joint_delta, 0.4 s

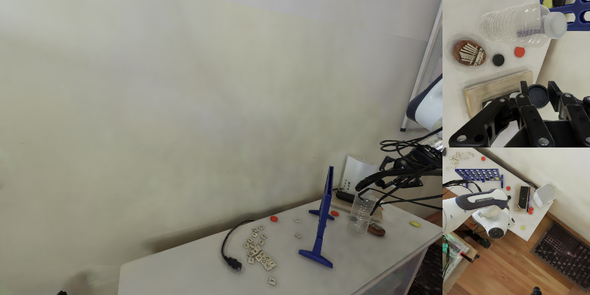R joints -45 18 8 -134 68 148 -35, 467 -266 203, 50 27 -83, 74 37 56, 31. Camera 115 542 539, 89 -34 -30, -36 -93 1

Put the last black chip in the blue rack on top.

R539387511454309487261469
